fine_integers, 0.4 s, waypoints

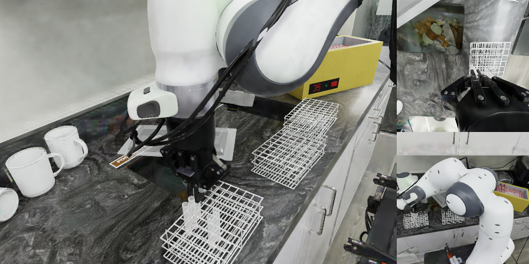R 394 439 81, 2 1 -100, -98 -19 -2, 12. Camera 105 671 414, 66 -57 -49, -68 -73 -7
39379,43925,8081,-24159,19846,-120,1167

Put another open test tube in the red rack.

38947,42905,19223,-24193,20046,-27,0
